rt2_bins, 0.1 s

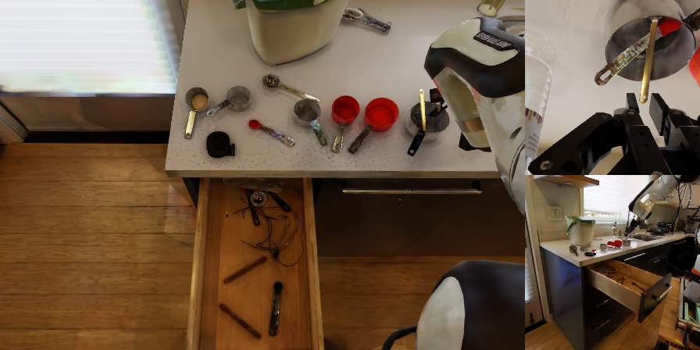R 607 -384 97, 55 -9 -83, 12 99 -2, 19. Camera 224 104 691, 44 -11 -89, -24 -97 0

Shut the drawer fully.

0 113 147 128 127 135 126 255
